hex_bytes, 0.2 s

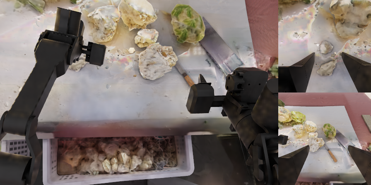R 254 484 159, -3 62 79, 100 -1 5, 86. L -95 724 321, 9 88 47, 98 0 -17, 60. Camera 779, 14 96 24, 99 -14 0

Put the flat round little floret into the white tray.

8008008008008008000007FE7E689F8008008004C3
